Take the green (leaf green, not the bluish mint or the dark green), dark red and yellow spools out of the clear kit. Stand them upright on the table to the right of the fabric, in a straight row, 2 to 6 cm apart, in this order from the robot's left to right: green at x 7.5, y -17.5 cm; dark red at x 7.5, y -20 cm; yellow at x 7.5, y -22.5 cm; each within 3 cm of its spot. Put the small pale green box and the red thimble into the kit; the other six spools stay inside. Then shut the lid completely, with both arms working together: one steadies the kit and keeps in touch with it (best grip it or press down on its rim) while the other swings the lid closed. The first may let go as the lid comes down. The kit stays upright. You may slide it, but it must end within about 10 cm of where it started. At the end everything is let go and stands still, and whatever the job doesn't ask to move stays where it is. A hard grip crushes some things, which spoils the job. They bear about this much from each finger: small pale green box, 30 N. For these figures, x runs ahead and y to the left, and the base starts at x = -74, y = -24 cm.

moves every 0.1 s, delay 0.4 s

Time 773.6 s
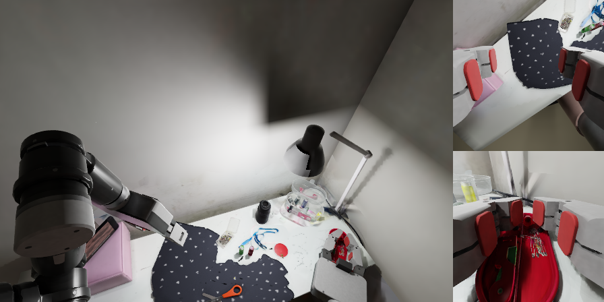C547 R611703335548519586587502451019e579626237 L455651314508598520593500463105e429604274 E500547

hold
hold
hold
hold
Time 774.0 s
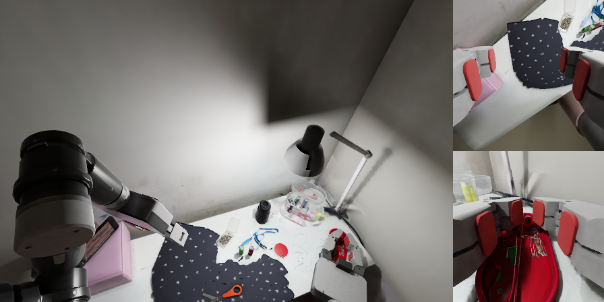C547 R611703335548519586587502451019e579626237 L455651314508598520593500463105e429604274 E500547

hold
hold
hold
hold
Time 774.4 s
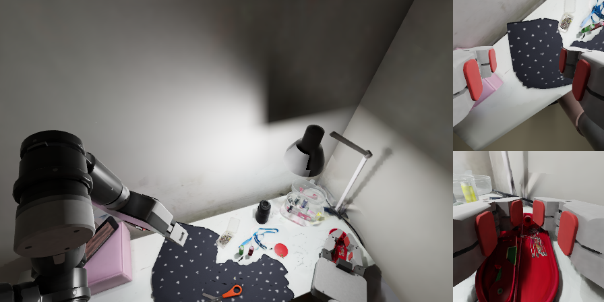C547 R611703335548519586587502451019e579626237 L455651314508598520593500463104e429604274 E500547

hold
hold
hold
hold
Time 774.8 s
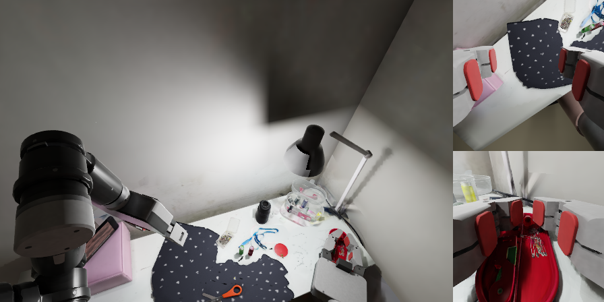C547 R611703335548519586587502451019e579626237 L455651314508598520593500463105e429604274 E500547

hold
hold
hold
hold
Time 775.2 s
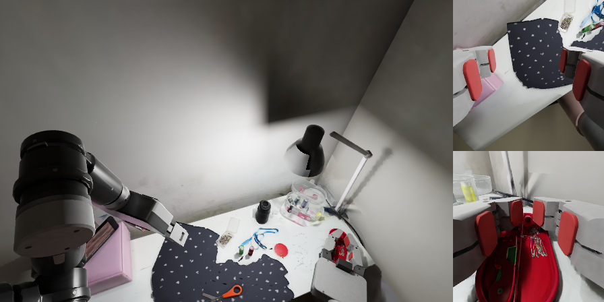C547 R611703335548519586587502451019e579626237 L455651314508598520593500463106e429604274 E500547

hold
hold
hold
hold
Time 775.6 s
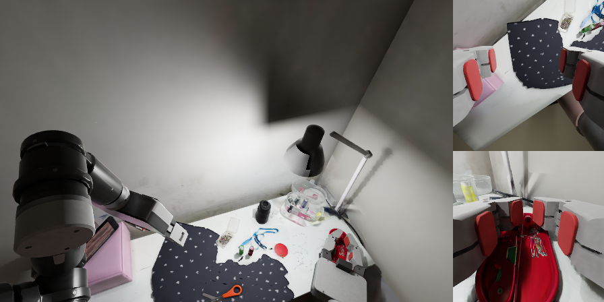C547 R611703335548519586587502451019e579626237 L455651314508598520593500463104e429604274 E500547

hold
hold
hold
hold
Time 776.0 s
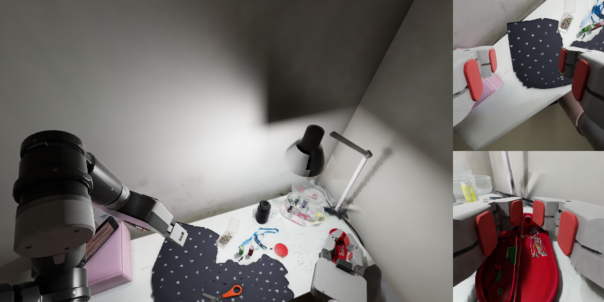C547 R611703335548519586587502451019e579626237 L455651314508598520593500463105e429604274 E500547

hold
hold
hold
hold
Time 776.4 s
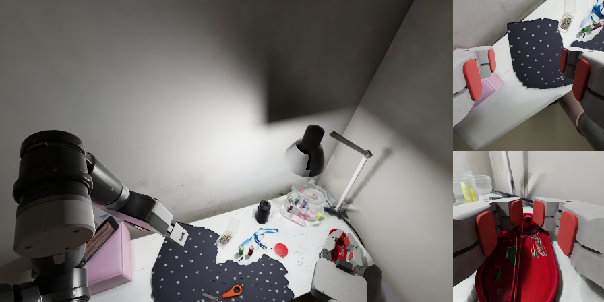C547 R611703335548519586587502451019e579626237 L455651314508598520593500463106e429604274 E500547

hold
hold
hold
hold
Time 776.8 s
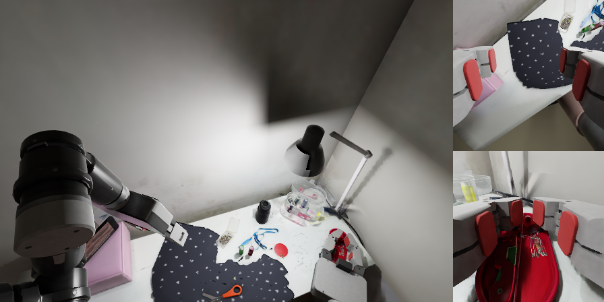C547 R611703335548519586587502451019e579626237 L455651314508598520593500463105e429604274 E500547

hold
hold
hold
hold
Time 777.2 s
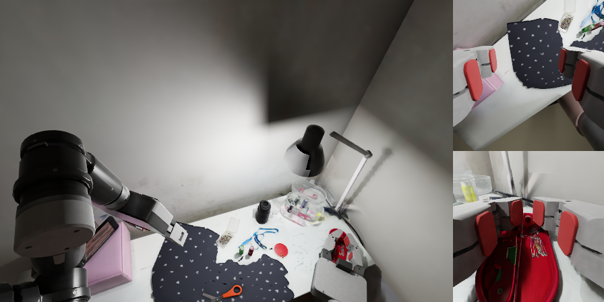C547 R611703335548519586587502451019e579626237 L455651314508598520593500463105e429604274 E500547

hold
hold
hold
hold
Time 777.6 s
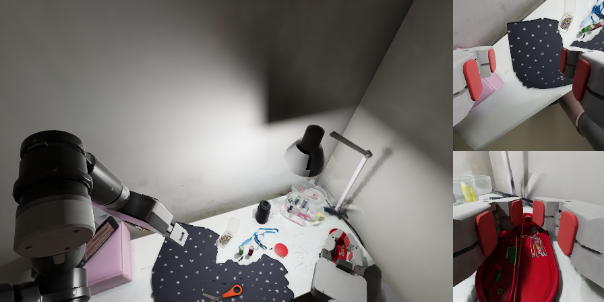C547 R611703335548519586587502451019e579626237 L455651314508598520593500463106e429604274 E500547

hold
hold
hold
hold
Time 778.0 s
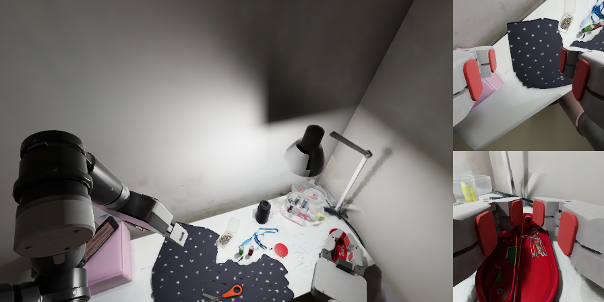C547 R611703335548519586587502451019e579626237 L455651314508598520593500463104e429604274 E500547

hold
hold
hold
hold
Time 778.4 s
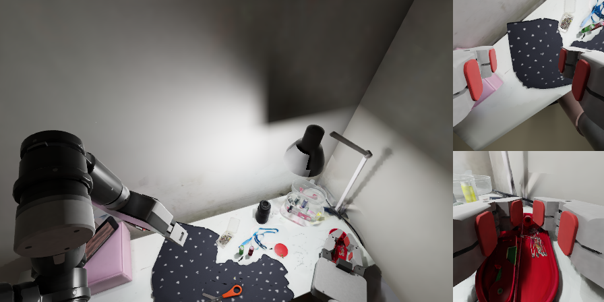C547 R611703335548519586587502451019e579626237 L455651314508598520593500463105e429604274 E500547

hold
hold
hold
hold
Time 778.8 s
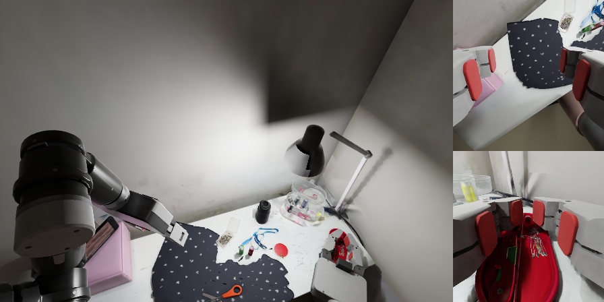C547 R611703335548519586587502451019e579626237 L455651314508598520593500463105e429604274 E500547

hold
hold
hold
hold
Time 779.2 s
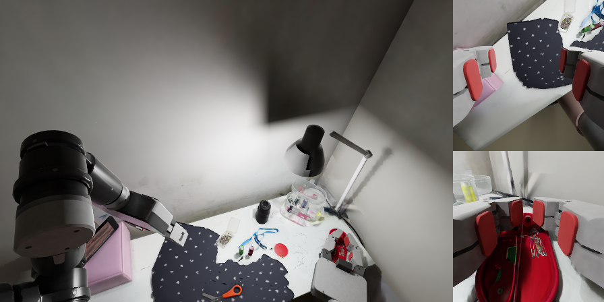C547 R611703335548519586587502451019e579626237 L455651314508598520593500463104e429604274 E500547

hold
hold
hold
hold
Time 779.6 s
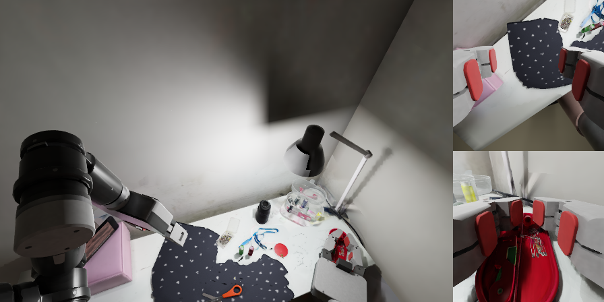C547 R611703335548519586587502451019e579626237 L455651314508598520593500463105e429604274 E500547

hold
hold
hold
hold
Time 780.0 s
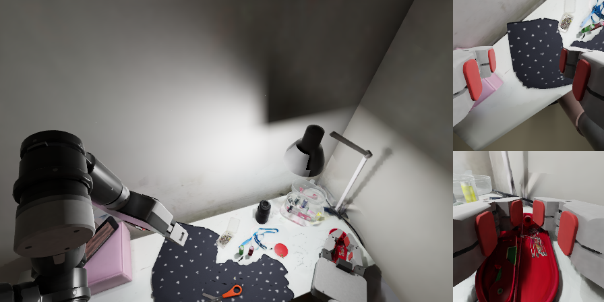C547 R611703335548519586587502451019e579626237 L455651314508598520593500463106e429604274 E500547

hold
hold
hold
hold
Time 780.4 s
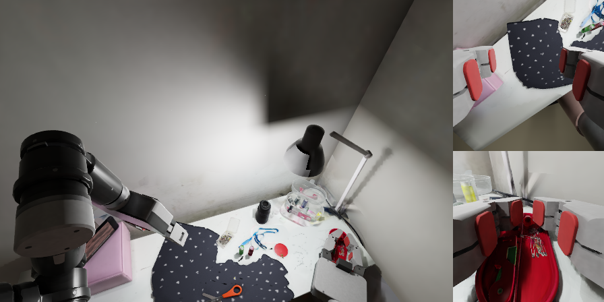C547 R611703335548519586587502451019e579626237 L455651314508598520593500463105e429604274 E500547

hold
hold
hold
hold
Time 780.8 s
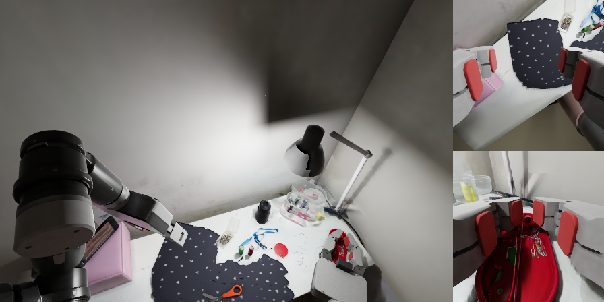C547 R611703335548519586587502451019e579626237 L455651314508598520593500463105e429604274 E500547

hold
hold
hold
hold
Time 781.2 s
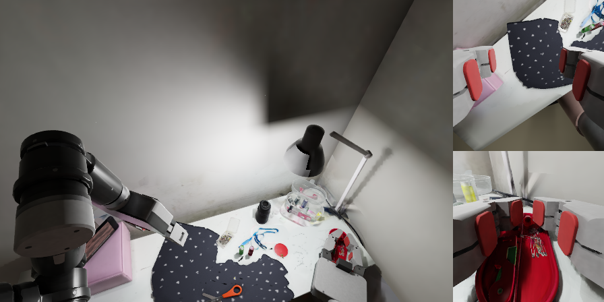C547 R611703335548519586587502451019e579626237 L455651314508598520593500463106e429604274 E500547

hold
hold
hold
hold
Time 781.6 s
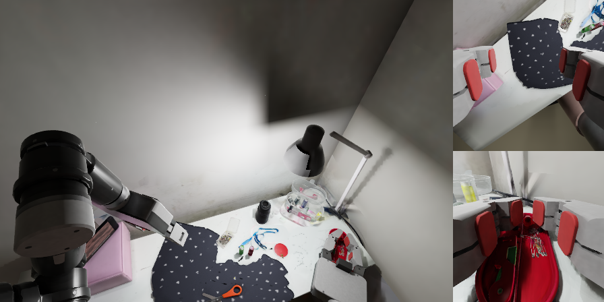C547 R611703335548519586587502451019e579626237 L455651314508598520593500463105e429604274 E500547

hold
hold
hold
hold
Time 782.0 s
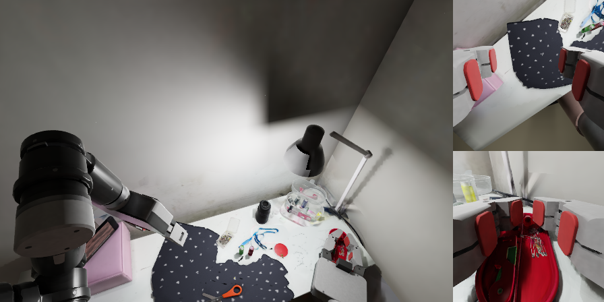C547 R611703335548519586587502451019e579626237 L455651314508598520593500463105e429604274 E500547

hold
hold
hold
hold
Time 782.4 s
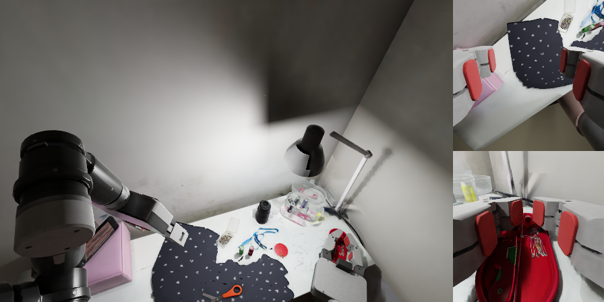C547 R611703335548519586587502451019e579626237 L455651314508598520593500463105e429604274 E500547

hold
hold
hold
hold
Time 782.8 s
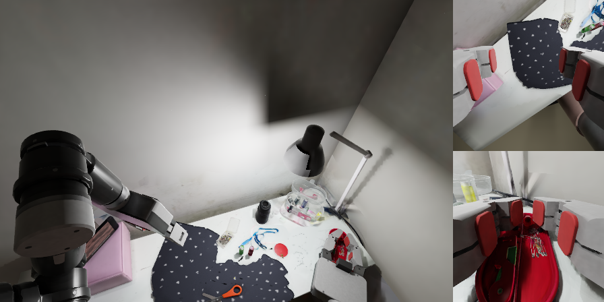C547 R611703335548519586587502451019e579626237 L455651314508598520593500463104e429604274 E500547

hold
hold
hold
hold
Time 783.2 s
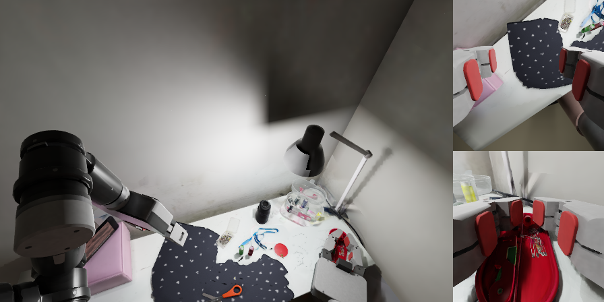C547 R611703335548519586587502451019e579626237 L455651314508598520593500463105e429604274 E500547

hold
hold
hold
hold
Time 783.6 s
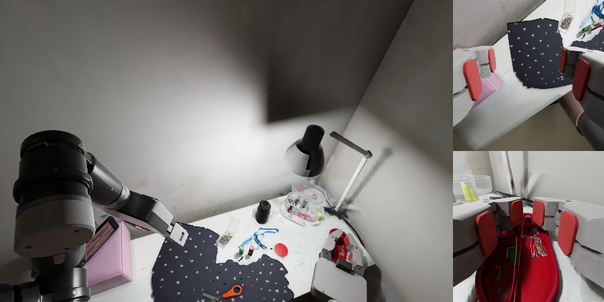C547 R611703335548519586587502451019e579626237 L455651314508598520593500463105e429604274 E500547

hold
hold
hold
hold
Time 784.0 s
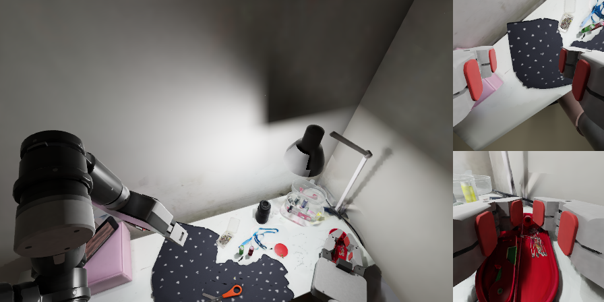C547 R611703335548519586587502451019e579626237 L455651314508598520593500463104e429604274 E500547

hold
hold
hold
hold
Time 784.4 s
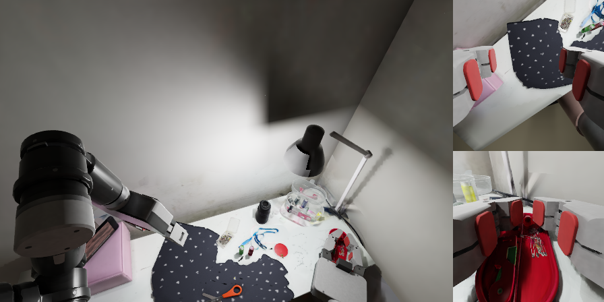C547 R611703335548519586587502451019e579626237 L455651314508598520593500463105e429604274 E500547

hold
hold
hold
hold
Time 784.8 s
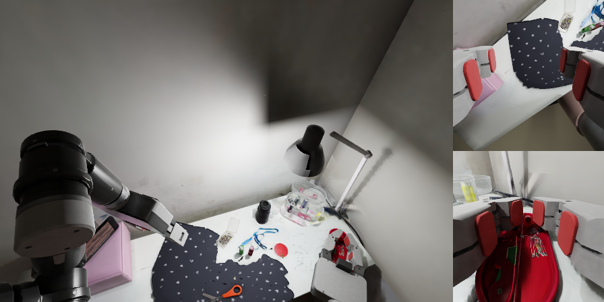C547 R611703335548519586587502451019e579626237 L455651314508598520593500463105e429604274 E500547

hold
hold
hold
hold
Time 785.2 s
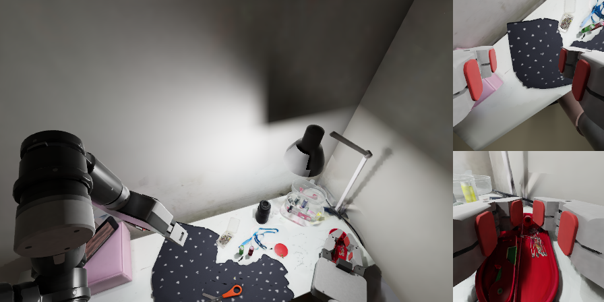C547 R611703335548519586587502451019e579626237 L455651314508598520593500463105e429604274 E500547

hold
hold
hold
hold
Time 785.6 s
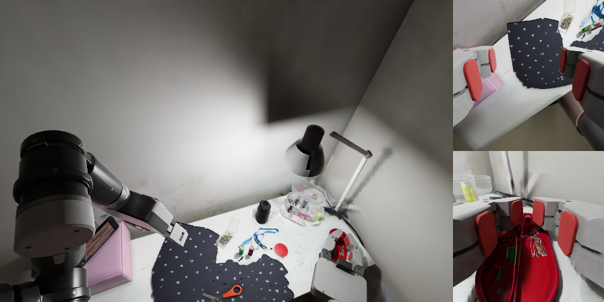C547 R611703335548519586587502451019e579626237 L455651314508598520593500463106e429604274 E500547

hold
hold
hold
hold
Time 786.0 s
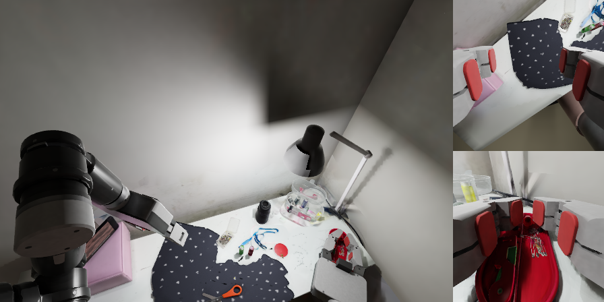C547 R611703335548519586587502451019e579626237 L455651314508598520593500463105e429604274 E500547

R500500500500500500494
R500500500500500500494
hold
hold
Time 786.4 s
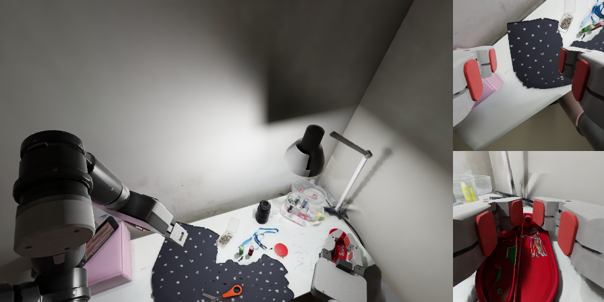C547 R611703335548519586587502451019e579626237 L455651314508598520593500463105e429604274 E500547

hold
hold
hold
hold
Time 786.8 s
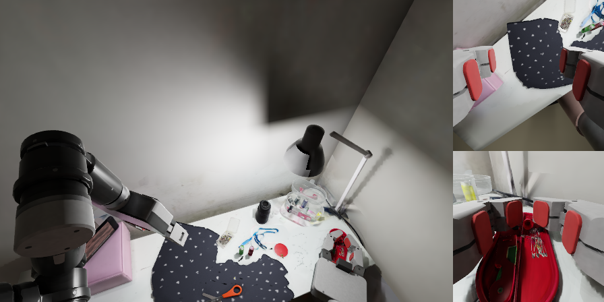C547 R611703334548520586587502451013e579626237 L455651314508598520593500463106e429604274 E500547

hold
hold
hold
hold
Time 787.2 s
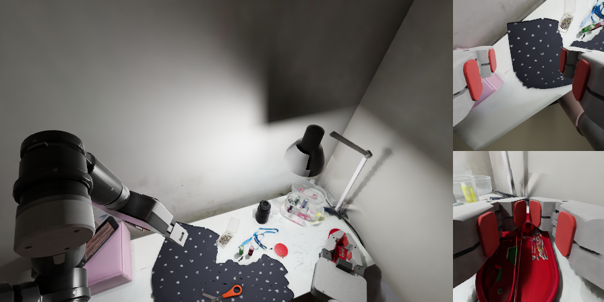C547 R611703335548519586587502451013e579626237 L455651314508598520593500463104e429604274 E500547

hold
hold
hold
hold
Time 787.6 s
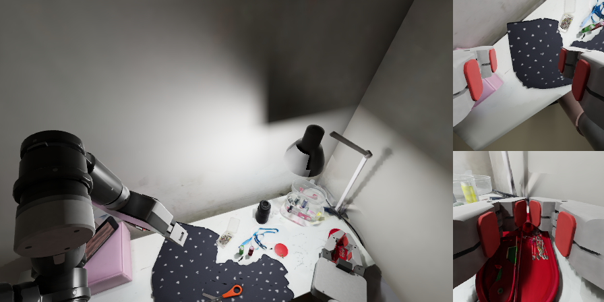C547 R611703335548520586587502451013e579626237 L455651314508598520593500463105e429604274 E500547

hold
hold
hold
hold
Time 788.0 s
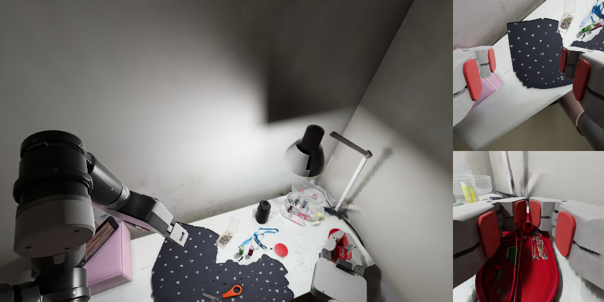C547 R611703335548520586587502451013e579626237 L455651314508598520593500463105e429604274 E500547

hold
hold
hold
hold
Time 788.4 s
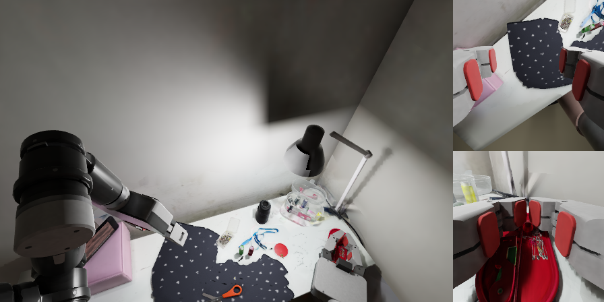C547 R611703335548520586587502451013e579626237 L455651314508598520593500463104e429604274 E500547

hold
hold
hold
hold
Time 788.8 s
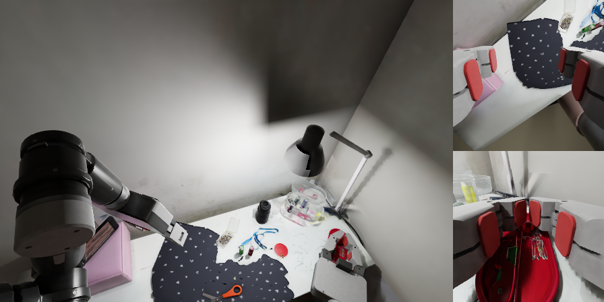C547 R611703335548520586587502451013e579626237 L455651314508598520593500463105e429604274 E500547

hold
hold
hold
hold
